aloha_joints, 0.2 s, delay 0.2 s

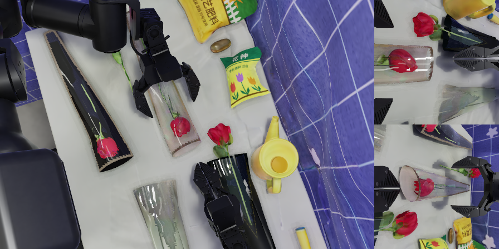R joints -4 -28 20 -119 5 29 78, 342 1 69, -8 82 -57, 99 10 0, 3. L joints 5 55 -5 -131 4 39 -73, 320 165 73, 4 -62 -78, -100 -6 0, 108. Camera 281 -66 1106, 6 18 -98, 95 -31 0
[0.086, 0.958, -0.085, -2.287, 0.072, 0.676, -1.277, 1.00, -0.074, -0.497, 0.346, -2.078, 0.079, 0.514, 1.356, 0.02]

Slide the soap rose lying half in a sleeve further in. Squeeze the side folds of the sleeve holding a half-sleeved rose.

[-0.108, 0.908, -0.187, -2.131, 0.104, 0.584, -1.379, 0.61, -0.114, -0.506, 0.350, -2.054, 0.086, 0.527, 1.384, 0.49]
